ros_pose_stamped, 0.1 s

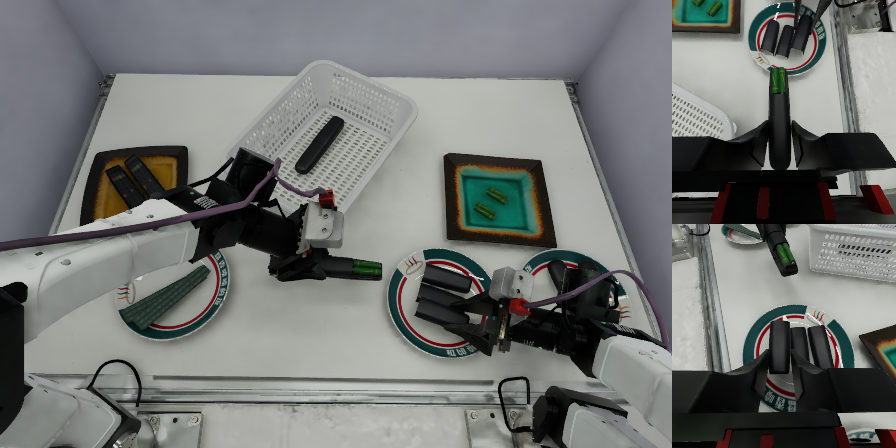R 175 -198 54, 35 88 -33, 93 -38 -1, 33. L 251 18 106, -7 -81 -58, -100 9 0, 35. Camera 1 5 707, 47 -1 -88, -2 -100 1
right_pose: {position: {x: 0.1745, y: -0.1980, z: 0.0542}, orientation: {x: -0.677, y: -0.452, z: -0.479, w: 0.328}}
right_gripper: {position: 0.0327}
left_pose: {position: {x: 0.2514, y: 0.0179, z: 0.1064}, orientation: {x: 0.599, y: -0.655, z: 0.310, w: 0.341}}
left_gripper: {position: 0.0351}

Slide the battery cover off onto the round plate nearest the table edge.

right_pose: {position: {x: 0.1678, y: -0.1907, z: 0.0469}, orientation: {x: -0.651, y: -0.455, z: -0.498, w: 0.348}}
right_gripper: {position: 0.0000}
left_pose: {position: {x: 0.2516, y: 0.0179, z: 0.1064}, orientation: {x: 0.598, y: -0.656, z: 0.311, w: 0.340}}
left_gripper: {position: 0.0000}
